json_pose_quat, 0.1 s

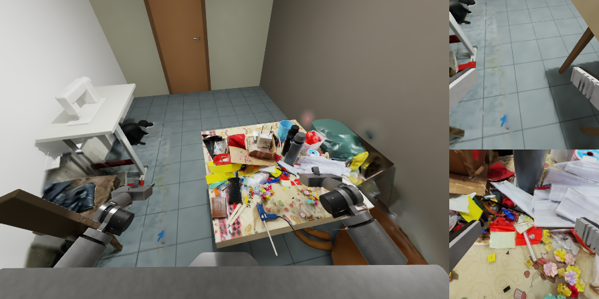R 540 -436 157, 75 -2 -67, -1 -100 1, 78. L 517 428 97, 76 1 -65, 1 -100 0, 78. Base. Camera 85 -3 819, 69 0 -72, -1 -100 0
{"right": {"position": [0.540, -0.436, 0.157], "rotation": [0.008, 0.913, -0.003, 0.409], "gripper": 0.078}, "left": {"position": [0.517, 0.428, 0.097], "rotation": [0.004, -0.907, -0.004, -0.421], "gripper": 0.078}, "base": [0.000, 0.000, 0.000]}

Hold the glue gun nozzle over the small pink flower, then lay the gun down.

{"left": {"rotation": [0.004, -0.907, -0.004, -0.420]}, "base": [0.009, -0.001, 0.019]}
